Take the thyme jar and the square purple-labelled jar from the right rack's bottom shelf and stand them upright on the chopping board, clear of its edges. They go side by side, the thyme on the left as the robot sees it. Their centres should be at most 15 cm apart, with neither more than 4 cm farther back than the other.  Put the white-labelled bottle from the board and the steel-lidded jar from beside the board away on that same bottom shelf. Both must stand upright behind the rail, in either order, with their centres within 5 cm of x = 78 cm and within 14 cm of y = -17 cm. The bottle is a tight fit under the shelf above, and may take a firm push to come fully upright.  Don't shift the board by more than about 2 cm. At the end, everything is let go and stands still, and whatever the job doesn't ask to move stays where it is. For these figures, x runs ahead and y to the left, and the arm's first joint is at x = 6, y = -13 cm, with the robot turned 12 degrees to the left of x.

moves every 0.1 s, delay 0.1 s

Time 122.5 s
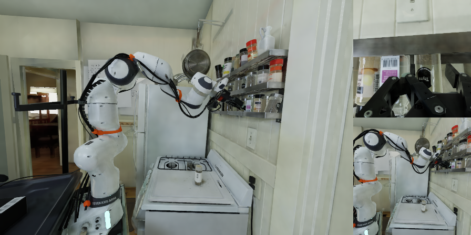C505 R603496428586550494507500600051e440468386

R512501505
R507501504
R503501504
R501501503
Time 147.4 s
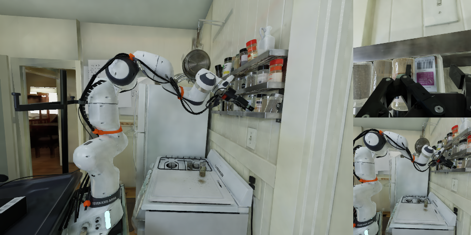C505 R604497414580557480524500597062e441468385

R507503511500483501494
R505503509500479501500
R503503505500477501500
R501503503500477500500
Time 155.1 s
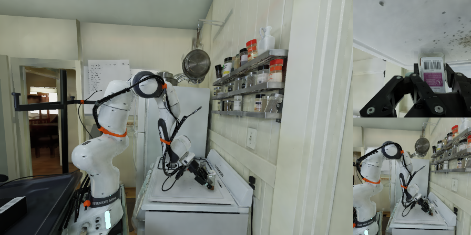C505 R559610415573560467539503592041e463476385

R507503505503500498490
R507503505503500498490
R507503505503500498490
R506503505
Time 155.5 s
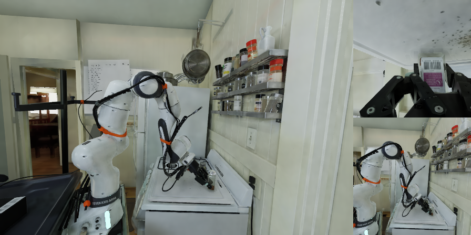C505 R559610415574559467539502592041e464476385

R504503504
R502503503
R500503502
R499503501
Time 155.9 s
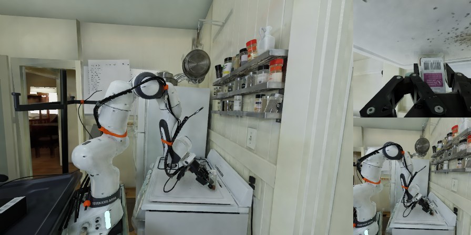C505 R561610416574559468539500592041e465477385

R498503501
R498503501
R498503501500500501517
R498503501500500501517
R498503501500500501517
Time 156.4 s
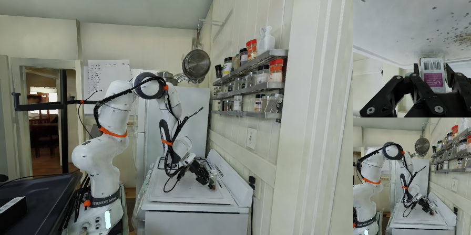C505 R561610416574559468539500592043e465477385

R499501501500500500511
R502496500
R503492499
R502491499
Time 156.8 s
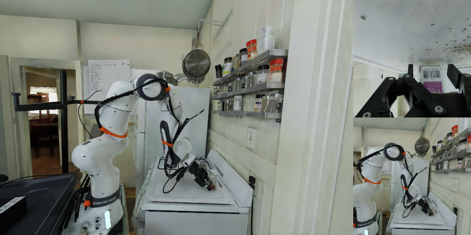C505 R560613417573560469540499592057e467478385

R501492498
R500493498
R499494498
R498495498
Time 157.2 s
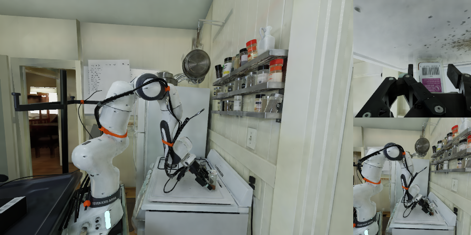C505 R561612417574560469540499592057e467478385

R497497498
R484488504
R472478510
R459468518
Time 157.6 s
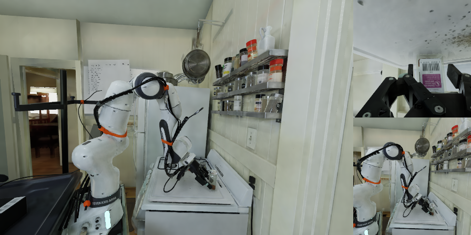C505 R560610417575559468539499592057e464476386

R451460524
R449466539499495500514
R451475551499492500514
R454488562499489500512
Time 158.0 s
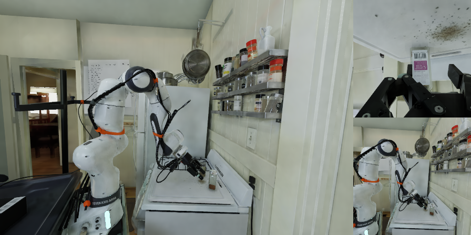C505 R548601426576558470538498592064e450471391

R457498569499487501500
R460504571498487501500
R463507572498488501500
R463509575499488501500
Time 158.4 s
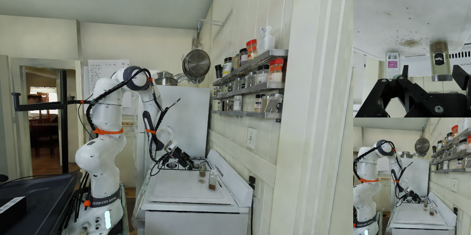C505 R534598447581556481524498597071e443470395

R464511579499488502500
R468512575500490502500
R472513569500492503500
R483513547500495504500
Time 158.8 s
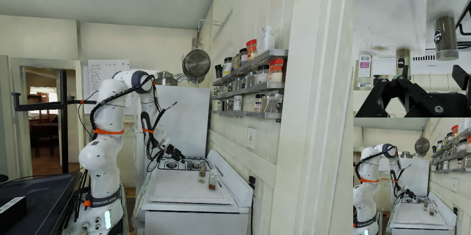C505 R522598468585553492509499600071e445471399

R492512528500498505500
R500510513499500504500
R503508508499501504500
R502506507499501503500
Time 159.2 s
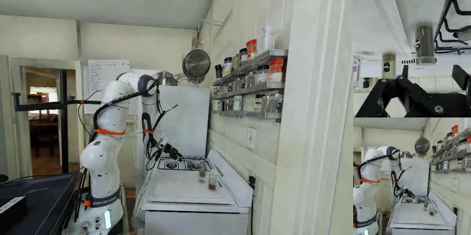C505 R518600476584554496506498600071e450473402

R502506507499500503500
R502505505499501503500
R501505503
R500503501
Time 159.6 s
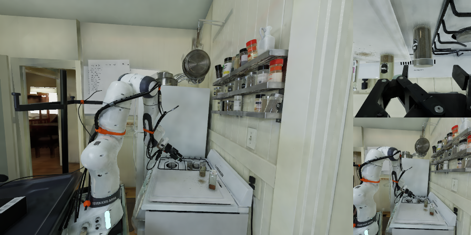C505 R519601477584555495506499600071e451474403

hold
hold
R499498498
R499498498
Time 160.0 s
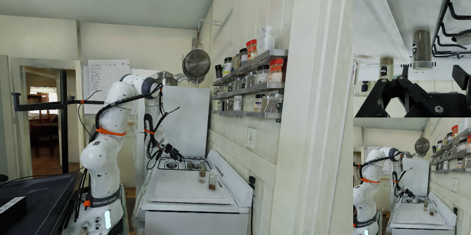C505 R519602478582556494507500600071e453475403

R500498498
R500498498
R512506497
R523513495
R534521495
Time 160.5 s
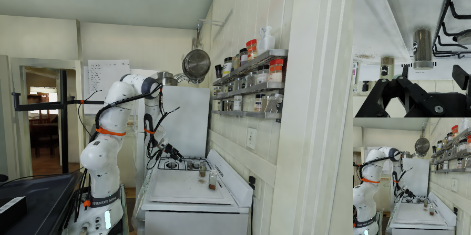C505 R520602477583556494508500600071e454475403

R541529496
R536530499501499501488
R529528501501499501488
R521523504502499501491
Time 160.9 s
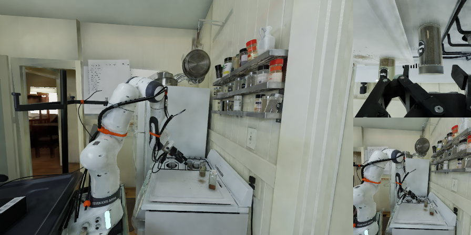C505 R531607474583556493508501600059e462479403

R517519505
R512513505
R508509505
R505507504
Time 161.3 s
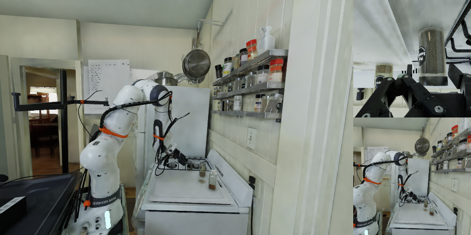C505 R534610474582556493508501600060e467482403

R503505504
R503505503501499499460
R502505503501499499460
R502505502501499499460
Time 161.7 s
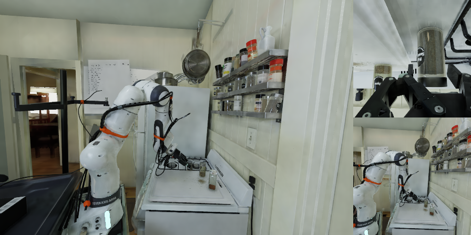C505 R535611475582556494507501600048e467482404

R501504502501500499460
R499504501501500500460
R498504501501500500460
R498504501501500501460
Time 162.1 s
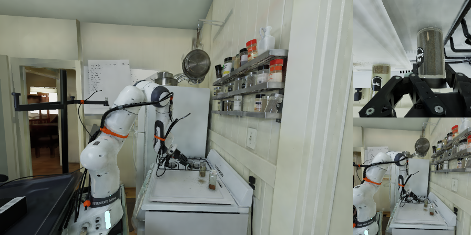C505 R536611475583555494507500600043e468483404

R498504500
R498504500
R498504500
R498504500
R498489499
R498475498
R498460496
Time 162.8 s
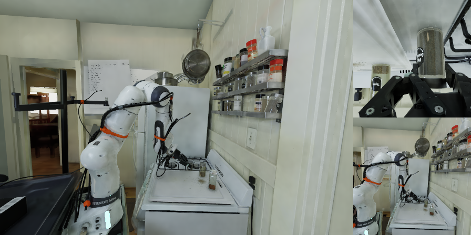C505 R536611476583555495507499600043e467482404

R499444494
R500423492
R500408489496499497490
R501399482494498496490
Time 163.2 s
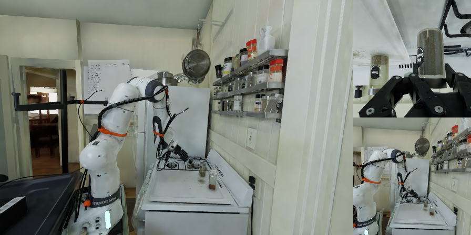C505 R536601477581559495508497600043e459477401

R502396476492497495490
R505398466489496495490
R507401458486495494490
R512407449483495494490
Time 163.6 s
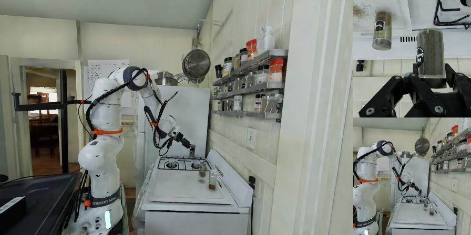C505 R539574474582557494506502600043e437469396

R514412444481495494490
R516418441480494494490
R517422441479494495490
R517425441478494495490
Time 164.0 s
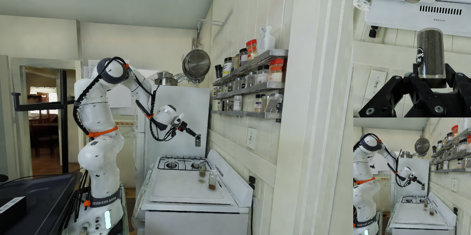C505 R547550461585552489502517598043e418468391

R516427443478494496490
R515428445478493496490
R515428446478493496490
R516427448478493496490
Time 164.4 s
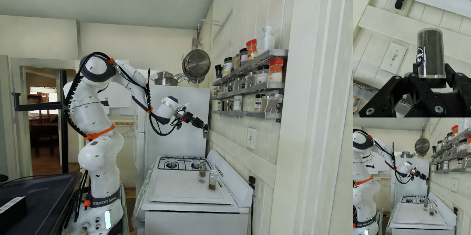C505 R555530445588545484498536593043e409468387

R517426450478493496490
R519425452477493497490
R521425453476494496490
R526429464473494496490
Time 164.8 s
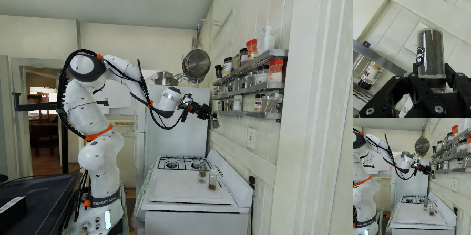C505 R562510429590538481495554584043e404469383

R531434474469494496490
R536441488466494495490
R541448497464495495490
R532464501473497497490
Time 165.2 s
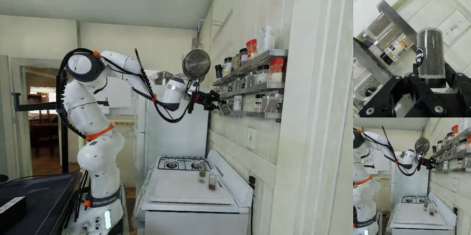C505 R571492421593528477494575566043e407469383

R520478502483500498490
R509485502490501499490
R502487501492501499490
R499487500493501499490
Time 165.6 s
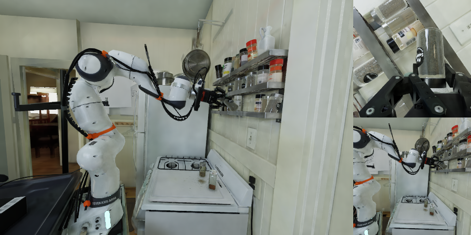C505 R578488422594523476494584555043e413467384

R498487498494501499490
R498490498496501499490
R498493498
R497497498
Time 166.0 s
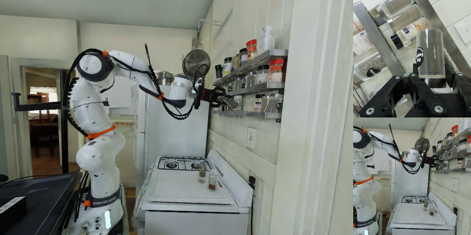C505 R578485422594521474494586551043e413467385

R497499498
R497500499
R498501499
R498503499
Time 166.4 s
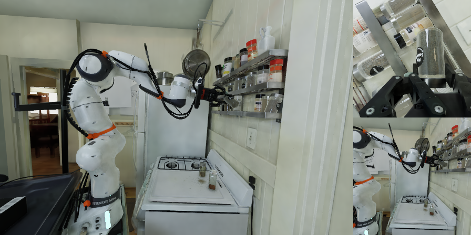C505 R578484422594520474495587550043e413467385

R498503499
R498503499
R498503500
R499502500
hold
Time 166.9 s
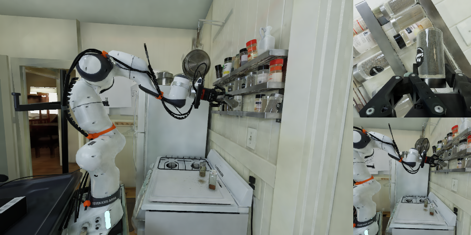C505 R578485422594520474495587550043e413467385

hold
hold
hold
R513500502495498498490
R527500504491495497490
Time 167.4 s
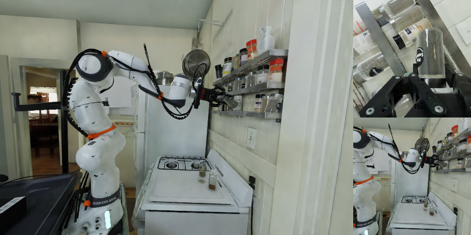C505 R577485421594520474495587550043e414467385

R538500506493494496490
R546501508499494497490
R548502509511495498490
R546502509520496499490
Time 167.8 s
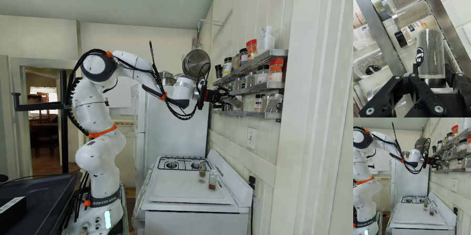C505 R584485421595517475496589545043e418467385

R541502508529496500490
R536502506535497501490
R527502504539499503490
R520501502541500505490
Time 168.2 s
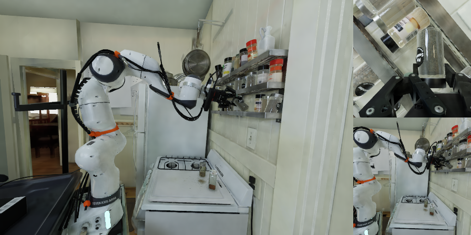C505 R592487422595524482494574567043e426467385

R515501502542501506490
R512501502541501507490
R512503503538501508490
R512505504534501509490
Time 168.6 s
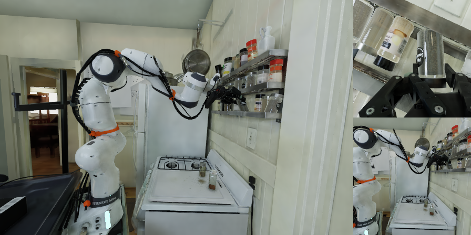C505 R595486420592538492492538592043e429466384

R513508505530500511490
R515510506528500512490
R514507506518499508490
R512505507509499505490
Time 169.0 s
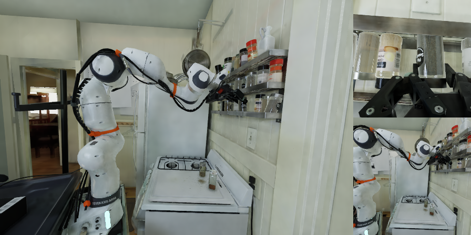C505 R596488420587549505492505600043e430466382

R510503506503499502490
R509503506
R509503504
R509503503
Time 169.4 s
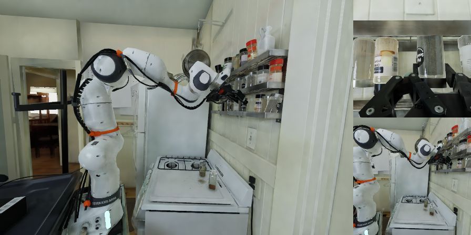C505 R597488421586550508491499600043e431467382

R508503503
R506503502
R504503501
R502503500
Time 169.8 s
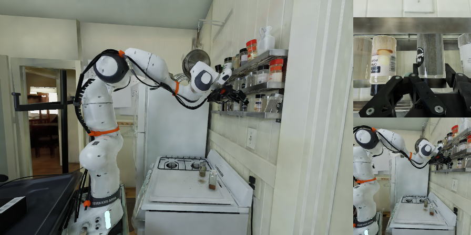C505 R599488421586551508491499600043e433467382

R500503500
R499503499
R498503499
R498503499
R498503499500500501514
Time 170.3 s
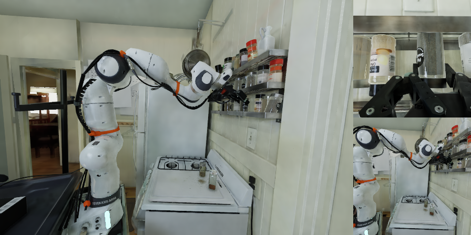C505 R600488422586551508490500600043e434467382

R498503499500500501513
R498503499500500501513
R498500500500500500507
R498496500
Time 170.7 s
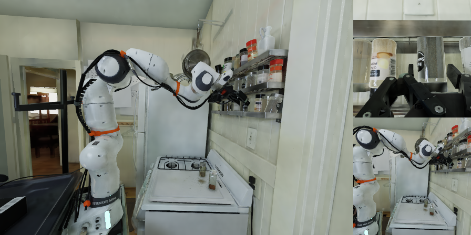C505 R600490421585552508491500600056e434467382

R498495500
R498495500
R498495500
R498495500
R499497500
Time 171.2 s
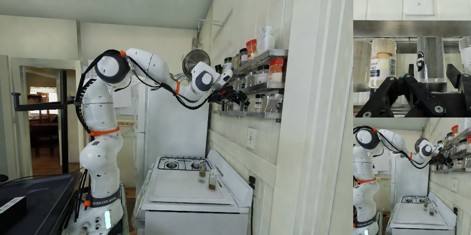C505 R599489421585552508491500600055e434467382

hold
R483496499
R467492498
R449487496
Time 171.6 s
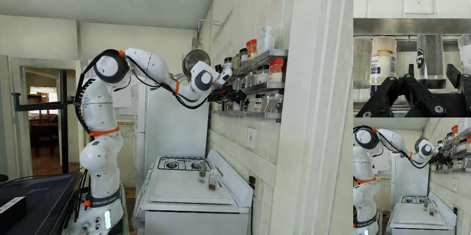C505 R598488421585551508491500600055e432467382

R436485495
R431487493
R430490493
R449497494
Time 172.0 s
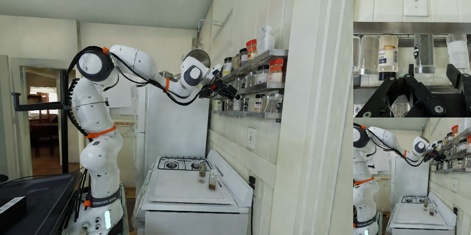C505 R583482421586550509490500600055e419467379

R468502495
R485507497
R496508499
R500507500
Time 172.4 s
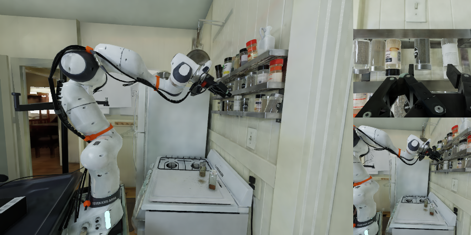C505 R573480419586550509490499600055e408468376

R501504500
R501502501
hold
R502500501
